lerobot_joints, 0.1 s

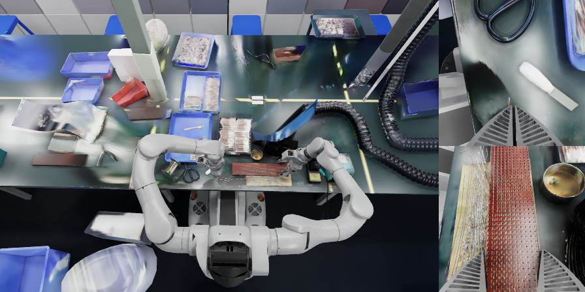R joints -44 -78 -52 -98 18 -12 73, 450 -300 26, 1 43 -90, 100 -3 0, 76. L joints -24 26 122 -115 113 -59 25, 402 62 39, 1 -1 -100, 99 -15 1, 0. Camera -110 17 1393, 46 2 -89, 1 -100 -2
{"right_j1.pos": -44.4, "right_j2.pos": -78.2, "right_j3.pos": -51.9, "right_j4.pos": -98.2, "right_j5.pos": 17.9, "right_j6.pos": -12.3, "right_j7.pos": 72.7, "right_grip.pos": 63, "left_j1.pos": -23.7, "left_j2.pos": 26.1, "left_j3.pos": 121.6, "left_j4.pos": -115.5, "left_j5.pos": 113.3, "left_j6.pos": -58.6, "left_j7.pos": 25.1, "left_grip.pos": 0}

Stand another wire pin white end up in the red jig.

{"right_j1.pos": -44.4, "right_j2.pos": -78.2, "right_j3.pos": -51.9, "right_j4.pos": -98.2, "right_j5.pos": 17.9, "right_j6.pos": -12.3, "right_j7.pos": 72.7, "right_grip.pos": 60, "left_j1.pos": -23.6, "left_j2.pos": 25.7, "left_j3.pos": 120.7, "left_j4.pos": -114.6, "left_j5.pos": 112.3, "left_j6.pos": -59.5, "left_j7.pos": 25.1, "left_grip.pos": 0}
